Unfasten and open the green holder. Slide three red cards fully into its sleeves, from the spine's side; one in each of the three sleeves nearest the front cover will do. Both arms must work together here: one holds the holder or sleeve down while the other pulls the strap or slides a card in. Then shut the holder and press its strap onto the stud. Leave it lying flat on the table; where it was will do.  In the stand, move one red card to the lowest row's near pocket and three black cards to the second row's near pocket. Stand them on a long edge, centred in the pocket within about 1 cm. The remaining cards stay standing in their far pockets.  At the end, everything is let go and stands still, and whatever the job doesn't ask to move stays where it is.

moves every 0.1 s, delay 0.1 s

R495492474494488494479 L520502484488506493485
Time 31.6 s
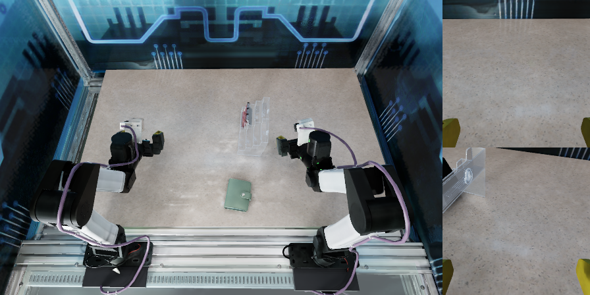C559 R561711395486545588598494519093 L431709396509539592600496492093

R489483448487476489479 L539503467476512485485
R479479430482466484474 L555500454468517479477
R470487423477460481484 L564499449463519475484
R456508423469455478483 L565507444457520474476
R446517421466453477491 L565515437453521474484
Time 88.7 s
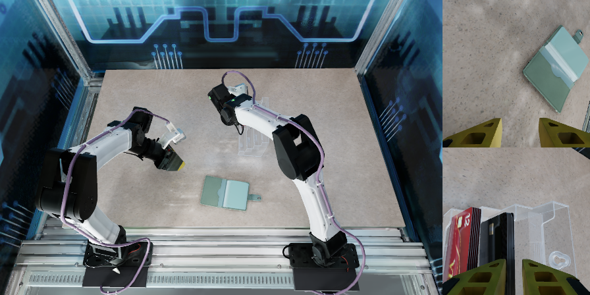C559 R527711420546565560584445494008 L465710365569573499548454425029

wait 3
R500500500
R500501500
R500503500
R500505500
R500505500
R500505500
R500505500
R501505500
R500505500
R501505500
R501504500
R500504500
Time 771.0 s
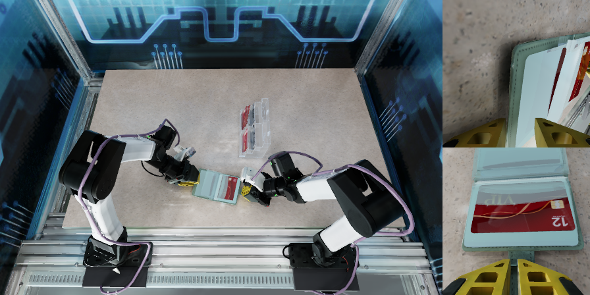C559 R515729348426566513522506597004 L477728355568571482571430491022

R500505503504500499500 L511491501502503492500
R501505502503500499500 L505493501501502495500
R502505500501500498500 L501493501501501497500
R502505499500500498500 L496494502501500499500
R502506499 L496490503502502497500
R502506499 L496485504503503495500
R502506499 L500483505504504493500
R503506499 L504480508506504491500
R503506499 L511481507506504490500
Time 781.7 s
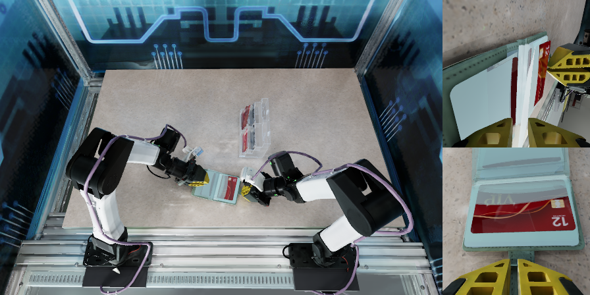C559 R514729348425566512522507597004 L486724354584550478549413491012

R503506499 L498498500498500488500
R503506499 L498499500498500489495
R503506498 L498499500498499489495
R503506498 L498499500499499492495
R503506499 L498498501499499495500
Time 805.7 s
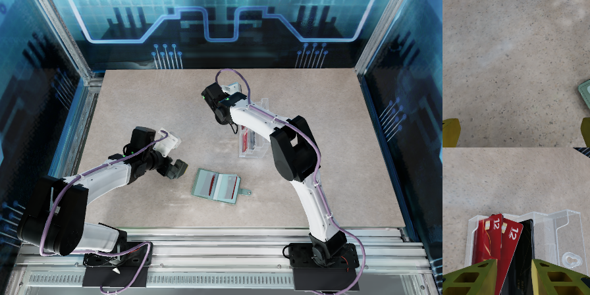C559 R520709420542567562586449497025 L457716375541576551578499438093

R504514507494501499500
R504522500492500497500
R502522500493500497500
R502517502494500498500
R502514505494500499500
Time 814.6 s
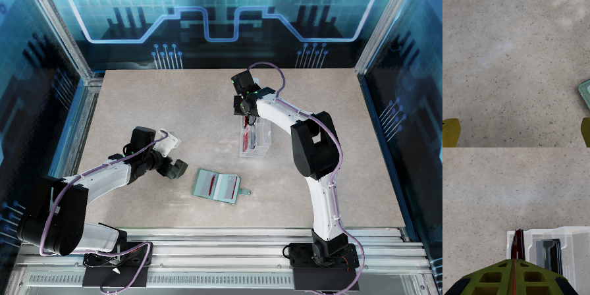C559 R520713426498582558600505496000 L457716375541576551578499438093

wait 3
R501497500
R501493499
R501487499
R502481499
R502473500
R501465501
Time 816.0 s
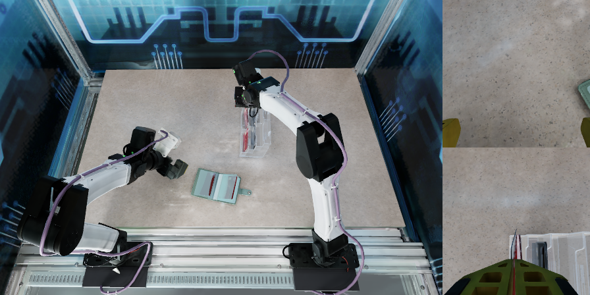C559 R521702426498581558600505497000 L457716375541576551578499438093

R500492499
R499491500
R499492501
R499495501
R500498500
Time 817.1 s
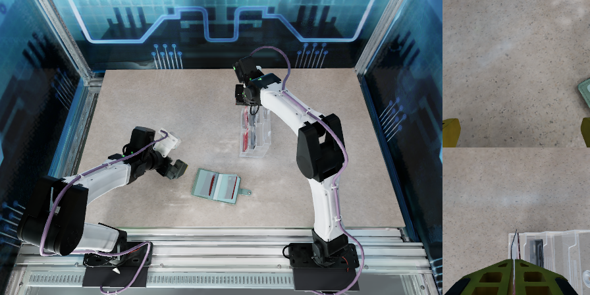C559 R520698426498582558600505496000 L456716375542576550577499436093

R444498471494494524500 L501490495504533492500
R439505458490492531500 L507488494505537490500
R437502453490492537500 L508487493505539489500
R435496455492492541500 L508486490504540488500
R433492457493491543500 L507486488504540488500
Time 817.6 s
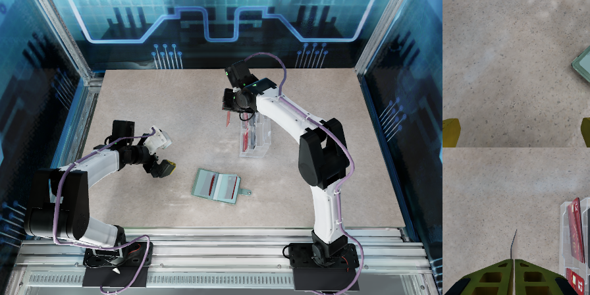C559 R504696413471582550595533501000 L451715376560571536554498416093

R435497459494491544500 L506486485503539487500
R438502460494491545500 L505487482502538487500
R445510461494490545500 L506489481501534487500
R449513462495490546500 L507490480500530487500
R453511463496490546500 L511493480498521488500
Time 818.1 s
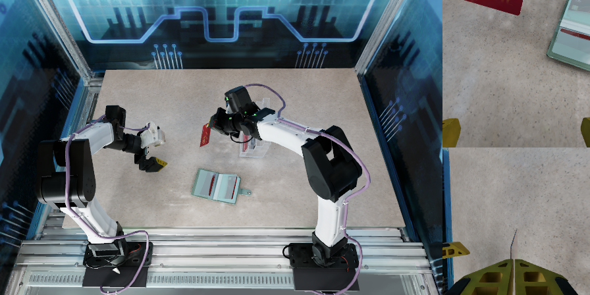C559 R487703396434566537570571499000 L450712377574566512514501401093

R455509464498490547500 L514495483497513489500
R459508469499490541500 L516496487496507490500
R466515471499491534500 L517497492495503491500
R476513475500493524500 L515498493494502492500
R482509479502494517500 L512499494494501492500
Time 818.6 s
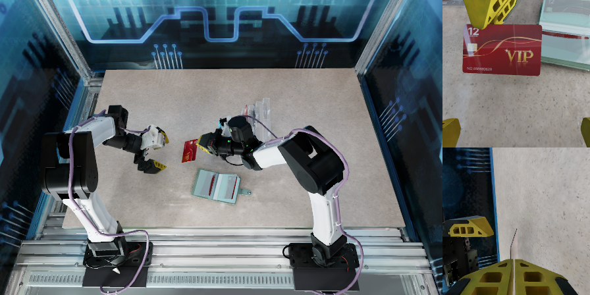C559 R475712385411534529535594496000 L452712374577563503501503400093

R489503484503496511500 L509499495494500493500
R494505487502496507500 L508499495494500493500
R497511487500497504500 L508499495494500493500
R499515487499496502500 L508499495494500493500
R499518486499496501500 L507498495495500494500
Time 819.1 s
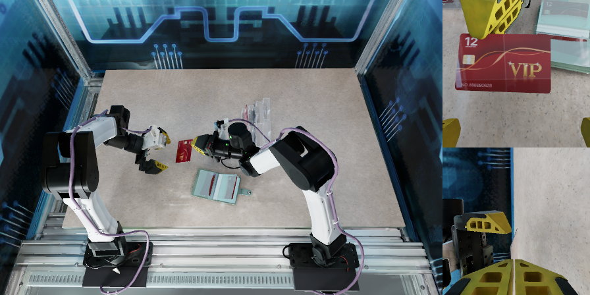C559 R471708384407522530523597500000 L453712374578562501500502400093

R499520486498496500500 L505497496496500495500
R499517488498497500500 L503497496497500497500
R499508492 L502498496497500498500
R499498497 L500499497
R499496500
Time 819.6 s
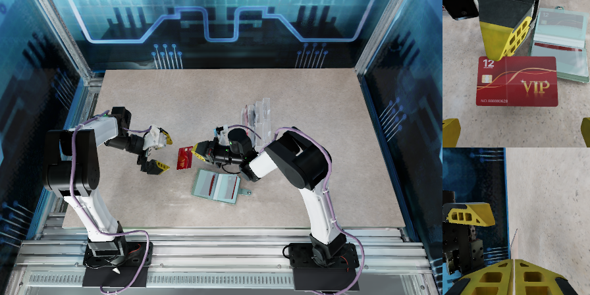C559 R471714381406523526524597499000 L455711373582558500500499400093

hold
hold
hold
R500502500
R500502500
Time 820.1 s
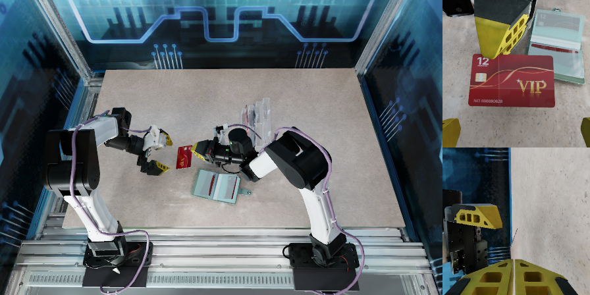C559 R471713381406521526522597500000 L455711372582558498500498400093

R500502500 L499500502
R500502500
R500502500
hold
R501502500
R501502501
R501502501
R501502501
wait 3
L505502501502500501500
L510503501
L512504502503501501500
L511505501
L509506500
L508507499501499502500
L506507498
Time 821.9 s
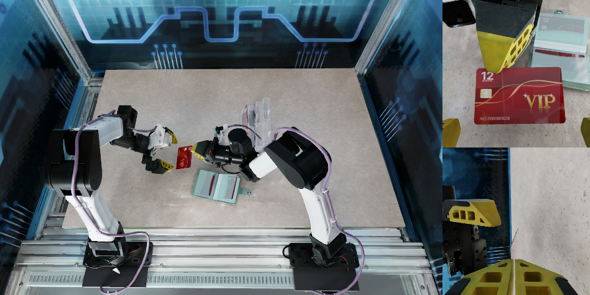C559 R471713381406522526522597500000 L459711374582558498497501400093

L505507498
L504508498
L503508497
L501507497
L500505498
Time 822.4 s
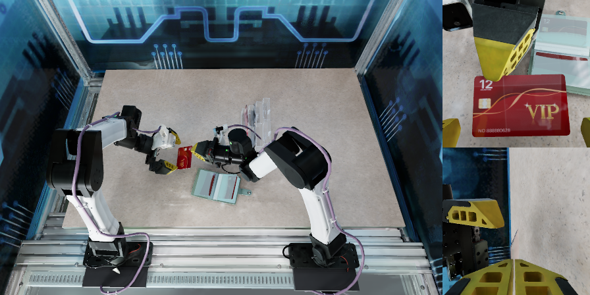C559 R471713381406522526523597500000 L461712374582558498497501400093

L499505497
L499505497
L499505497
L499503498
L500501499
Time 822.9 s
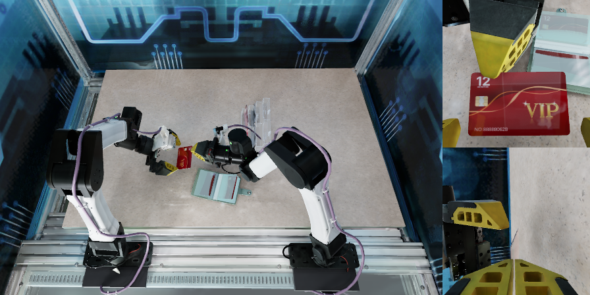C559 R471713381406522526523597500000 L461714373581559498498500400093

hold
L500497500
L500496501
L500496501
L500497500
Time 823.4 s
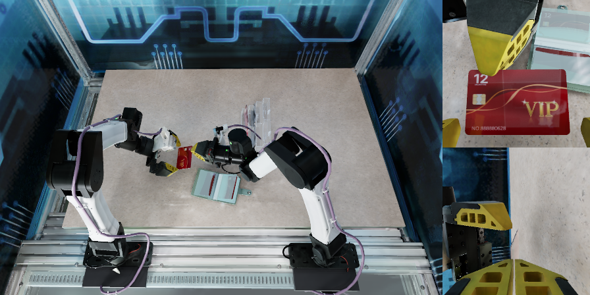C559 R471713381406522526523597500000 L461714373580559499499500400093

hold
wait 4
L501502500
L501503500
L502505500
L502507499
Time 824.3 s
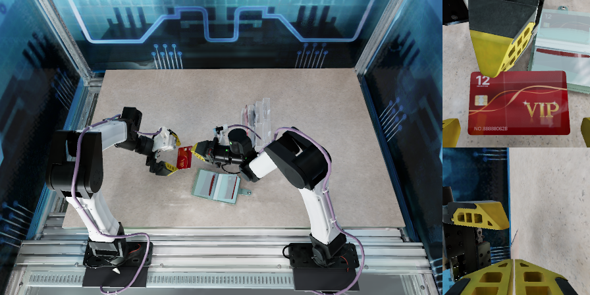C559 R471713381406522526523597500000 L461714373581559500499501400093

L502506499
L501505500
L501504500
L501504500
L501504500
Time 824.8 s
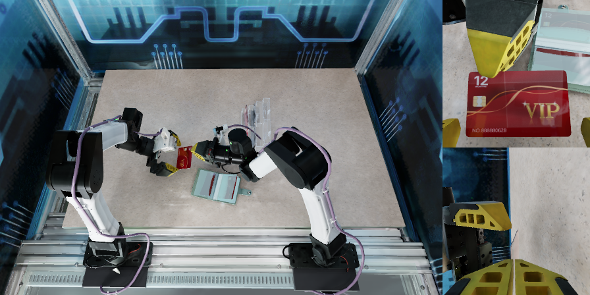C559 R471713381406522526523597500000 L462714373581559500498502400093

L501504500
L501504499
L500504499
L500504499
L500503500
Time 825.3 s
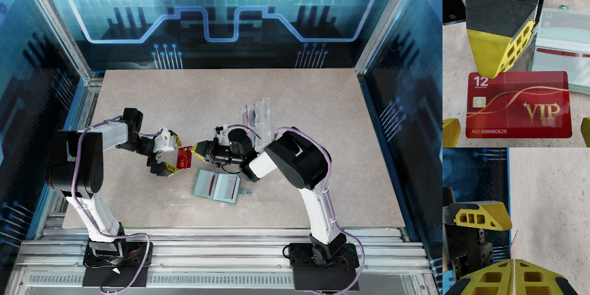C559 R471713381406522526523597500000 L462715373581559500498502400093

L500503500
L500503500
L500503500
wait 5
L500500500
L500500500500500499495
L500500500500500499495
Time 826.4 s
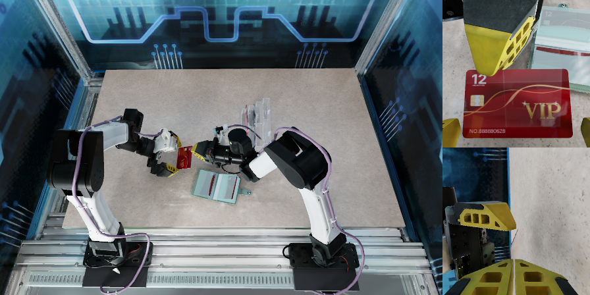C559 R471713381406522526523597500000 L462715373581559499498501400093

L500500500500500499494
hold
hold
hold
hold
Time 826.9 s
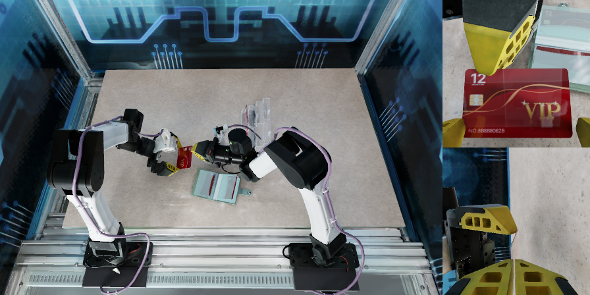C559 R471713381406522526523597499000 L462716373581559499498501400086

hold
L501499500500501500495
L501499500500501500495
L501499500500501500494
L500499500500500500507
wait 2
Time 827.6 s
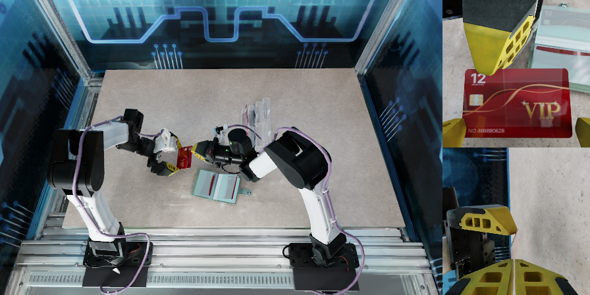C559 R471713381406522526523597499000 L462716373581559499498501400084

hold
hold
hold
L500499500500500500504
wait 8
R500499500500500500514
R500499499500500500509
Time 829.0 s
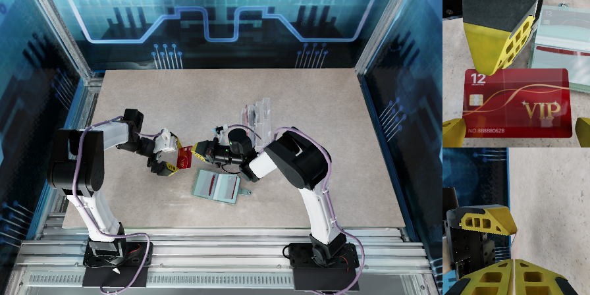C559 R471713381406522526523597499001 L462716373581559499498501400084

R500499500500500500505
hold
hold
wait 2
R500499500500500500508
R500499500500500500508
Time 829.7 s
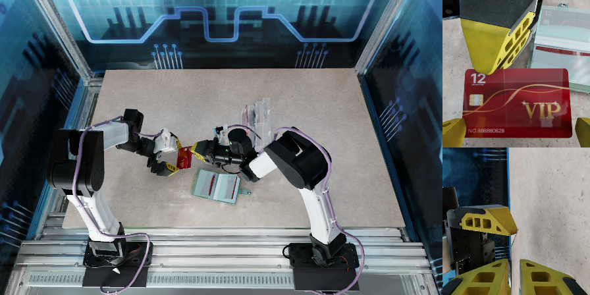C559 R471713381406522526523597499009 L462716373581559499498500400084

R500499500500500500505
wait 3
R505498498
R510497497
R513497496
R512496496
